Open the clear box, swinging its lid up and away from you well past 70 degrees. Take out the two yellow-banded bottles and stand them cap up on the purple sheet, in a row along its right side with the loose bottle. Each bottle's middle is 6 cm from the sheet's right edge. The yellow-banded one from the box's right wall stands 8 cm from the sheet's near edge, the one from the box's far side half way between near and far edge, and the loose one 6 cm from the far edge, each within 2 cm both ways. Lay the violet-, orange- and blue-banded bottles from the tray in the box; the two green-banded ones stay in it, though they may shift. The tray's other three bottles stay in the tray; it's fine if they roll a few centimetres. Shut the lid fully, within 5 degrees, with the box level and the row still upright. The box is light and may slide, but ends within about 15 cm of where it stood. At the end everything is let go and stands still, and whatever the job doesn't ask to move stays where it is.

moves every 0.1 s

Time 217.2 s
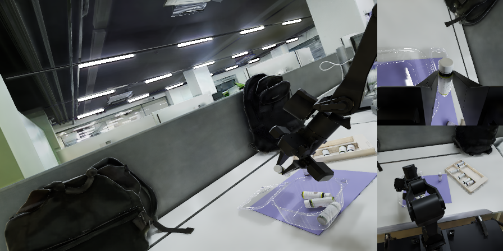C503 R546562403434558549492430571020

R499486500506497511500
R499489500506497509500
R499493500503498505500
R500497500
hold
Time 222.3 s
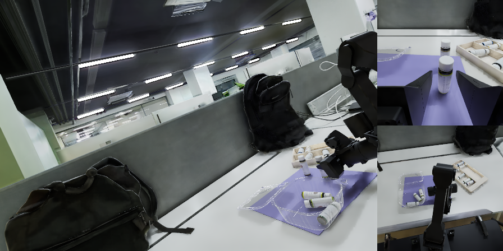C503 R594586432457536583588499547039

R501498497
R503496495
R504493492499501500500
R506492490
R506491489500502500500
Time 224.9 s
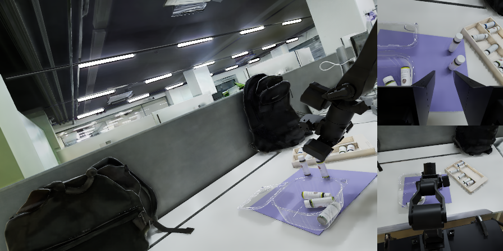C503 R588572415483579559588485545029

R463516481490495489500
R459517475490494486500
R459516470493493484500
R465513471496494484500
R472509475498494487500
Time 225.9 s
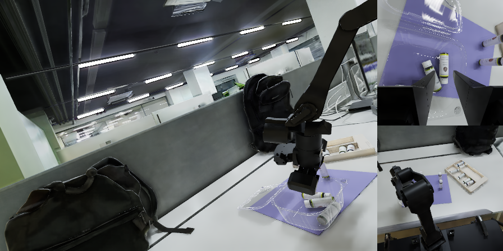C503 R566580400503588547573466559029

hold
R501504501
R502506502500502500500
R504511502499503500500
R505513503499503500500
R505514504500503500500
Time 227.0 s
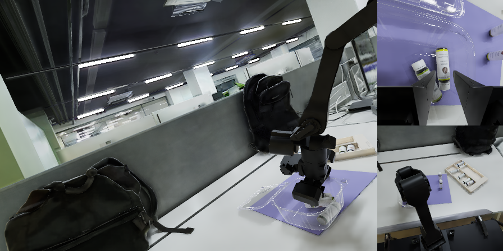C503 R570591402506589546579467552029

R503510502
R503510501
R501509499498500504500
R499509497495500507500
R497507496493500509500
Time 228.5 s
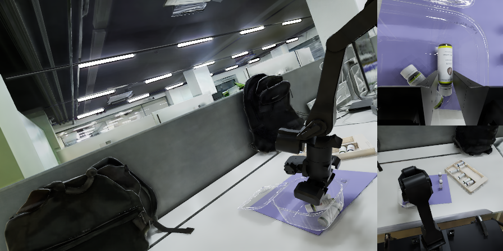C503 R569595401494593537582483555021

R498487499500501501500
R498485499500506506500
R498485499499510510500
R498486498498513511500
R498486498498514512500
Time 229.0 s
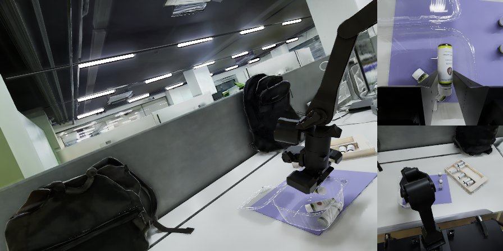C503 R568588400488592538590494543021

R498487498498514512500
R498487498498514512500
R498486498497513512500
R498486498497513512500
R498486498497513512500
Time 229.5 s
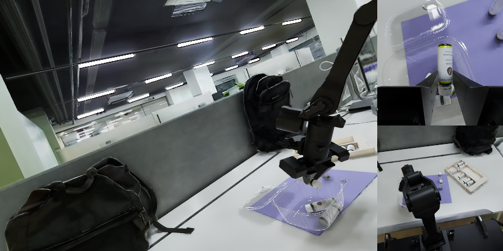C503 R566582399478590538597515520021

R498486497496513512500
R498486498496514512500
R498486499496513512500
R498486498496513512500
R499486498496513512500
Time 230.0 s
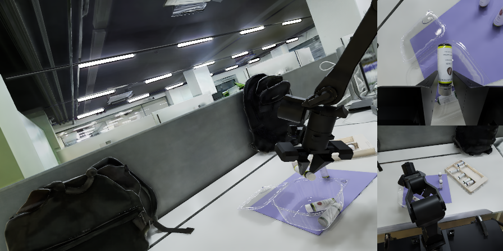C503 R565575397469587539593535496021

R498486498496512512500
R498486498495512512500
R498486499495512512500
R497486499495512512500
R497486498495512512500
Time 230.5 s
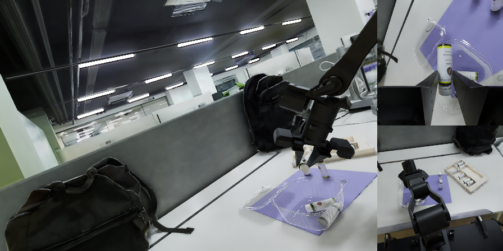C503 R563569396460583540581552473021

R498486498494512513500
R498485498494511513500
R498486498494511512500
R498486498494511512500
R498485499493511512500
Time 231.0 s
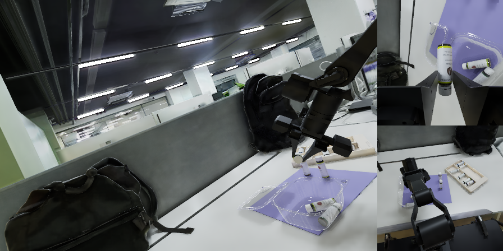C503 R561562394452577541562563453020

R498487499494509510500
R499490499496507509500
R499494499498504505500
R500498500
hold
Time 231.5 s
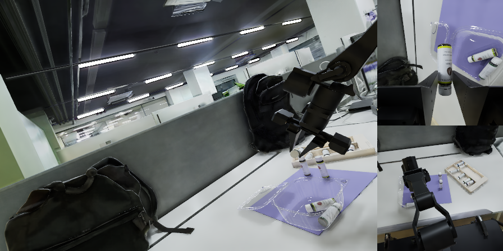C503 R560558393448575541551566444020

hold
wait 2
R499500501500501501500
R501503505498504503500
R503507510496508506500
R505511516495512509500
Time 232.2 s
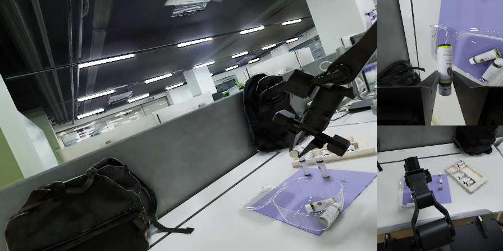C503 R560560396447573543543567439020

R507514519494515511500
R510516522492519514500
R514517523491521516500
R517519524490522518500
R521520524490523520500
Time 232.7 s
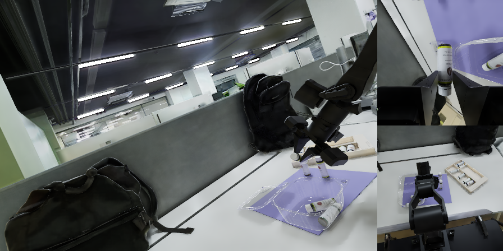C503 R565568407445565552501563422020

R524519522490525522500
R527518519490525522500
R529518516490524523500
R531516513491523523500
R532513510491522523500
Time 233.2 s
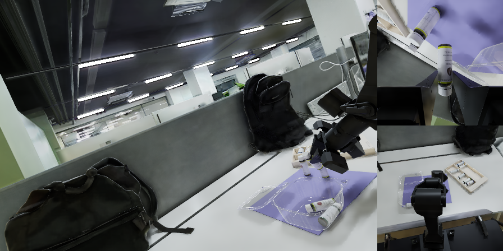C503 R577575416448554566447540426020

R531511507492521523500
R528509503493519522500
R526507501494517520500
R524505499495515518500
R520503498496513516500
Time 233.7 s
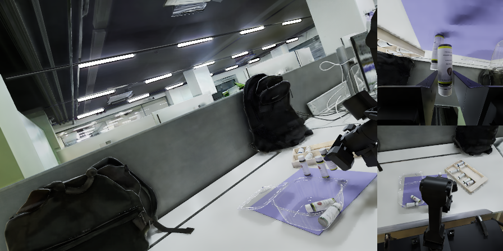C503 R590577419453543577417509445020

R516502497497510513500
R512502497498507509500
R507501498499504505500
R503501499
hold
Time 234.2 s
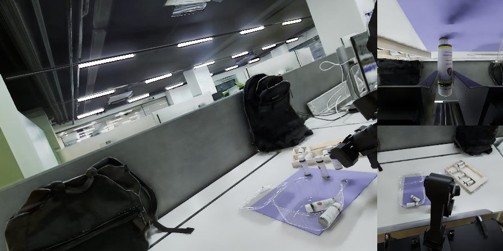C503 R594577418456540580412498452020

hold
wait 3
R500503500
R500506500
R500510500
R500512500
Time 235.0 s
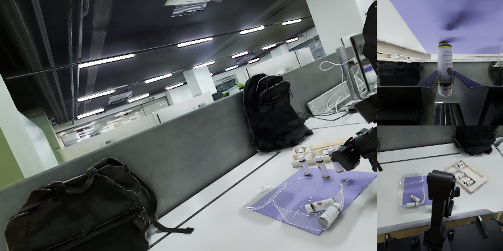C503 R594580418456540580412498452020

R501513500
R501513501500500501500
R501510501
R500508501
R500505500
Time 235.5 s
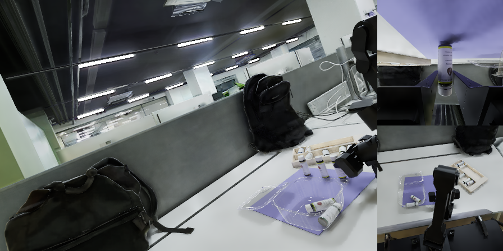C503 R594585418455540580412497452020

R500504500
R500502501499500500518
R499500500499500500518
R500499501500500500511
hold
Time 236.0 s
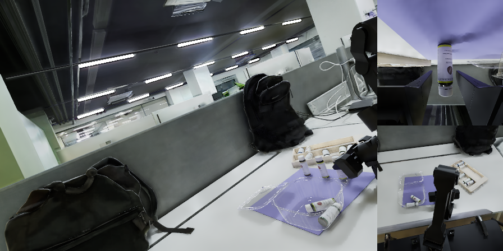C503 R594585418455540580412497452038

hold
hold
hold
R501497498
R502495495
R504493492500501500500
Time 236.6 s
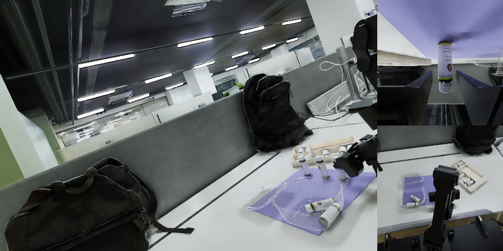C503 R595584417456540580412497453038

R505492491
R505491491500502500500
R505490490
R505491490500501497491
R505491490499500494491
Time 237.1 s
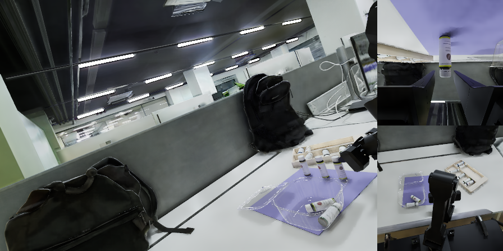C503 R597579413458541581411499454028

R504491490499498490500
R505492490499497487500
R506491491499496486500
R506491490498495486500
R504492492499495488500
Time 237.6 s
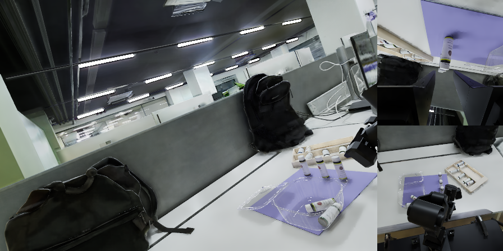C503 R600576408462551577416517448029

R504494494499496490500
R502496497500498495500
hold
hold
hold
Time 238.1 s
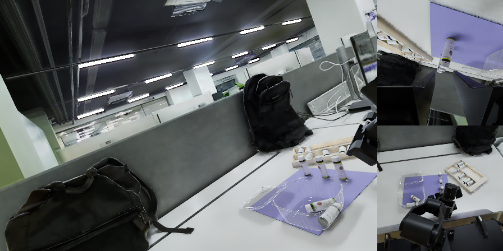C503 R601574407464554576419522446029

hold
R501500501
R502500505500500497500
R502500509499498494500
R503499514499497492500
R506500518498496490500
R507500522498494487500
